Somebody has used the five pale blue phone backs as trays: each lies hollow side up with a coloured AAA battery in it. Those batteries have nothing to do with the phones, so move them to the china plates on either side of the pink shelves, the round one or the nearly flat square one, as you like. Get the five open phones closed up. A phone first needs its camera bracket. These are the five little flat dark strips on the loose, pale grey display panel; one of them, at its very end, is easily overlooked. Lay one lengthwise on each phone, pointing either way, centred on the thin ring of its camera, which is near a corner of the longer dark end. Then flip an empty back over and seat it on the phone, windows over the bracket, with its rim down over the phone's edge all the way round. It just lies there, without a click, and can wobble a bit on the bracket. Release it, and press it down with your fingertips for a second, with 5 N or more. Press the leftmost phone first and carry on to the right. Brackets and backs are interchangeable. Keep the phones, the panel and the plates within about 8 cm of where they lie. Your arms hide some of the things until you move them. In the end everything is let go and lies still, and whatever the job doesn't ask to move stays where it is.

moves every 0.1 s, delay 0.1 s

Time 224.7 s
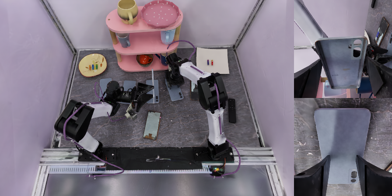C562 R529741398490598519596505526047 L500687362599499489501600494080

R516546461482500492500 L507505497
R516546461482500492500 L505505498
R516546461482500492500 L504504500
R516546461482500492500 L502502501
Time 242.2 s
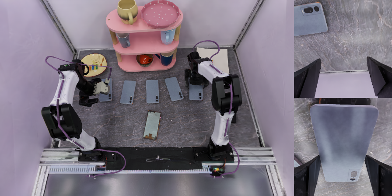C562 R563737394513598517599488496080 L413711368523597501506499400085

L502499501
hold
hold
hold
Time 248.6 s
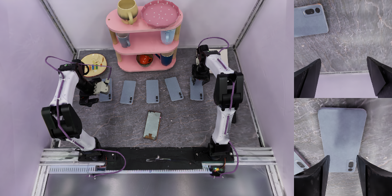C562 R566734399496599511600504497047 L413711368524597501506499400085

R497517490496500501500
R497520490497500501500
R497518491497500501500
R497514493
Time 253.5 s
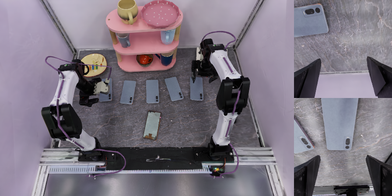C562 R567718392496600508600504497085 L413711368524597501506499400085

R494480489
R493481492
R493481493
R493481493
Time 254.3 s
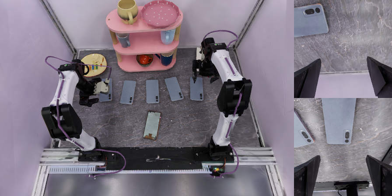C562 R567713390496599510600504497085 L413711368524597501506499400085

R497503499
R499505500
R500505500
R500505500
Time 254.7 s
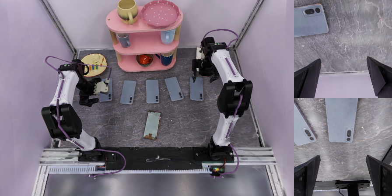C562 R566712389495599510600505497085 L413711368524597501506499400085

R500505500
R500505500
R500505500
R500504500
R500504500
R500504500
R500504500
R500504500
R500504500
R500503500
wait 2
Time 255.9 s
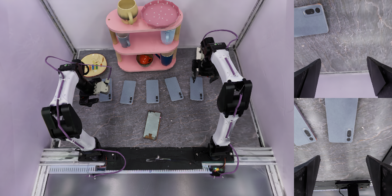C562 R566713389495599509600505497085 L413711368524597501506499400085

hold
hold
hold
hold
hold
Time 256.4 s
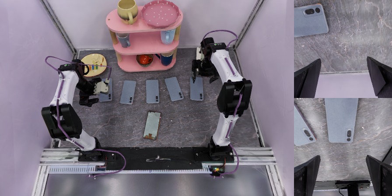C562 R566713389495599509600505497085 L413711368524597501506499400085

hold
hold
hold
hold
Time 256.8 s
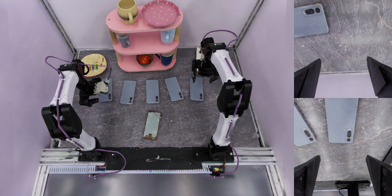C562 R566713389495599509600505497085 L413711368524597501506499400085

hold
hold
hold
hold
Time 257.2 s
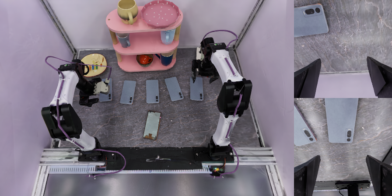C562 R566713389495599509600505497085 L413711368524597501506499400085

hold
hold
hold
hold
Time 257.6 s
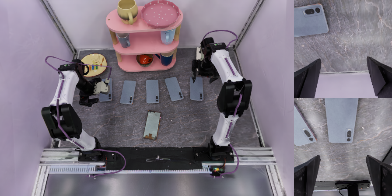C562 R566713389495599509600505497085 L413711368524597501506499400085

done
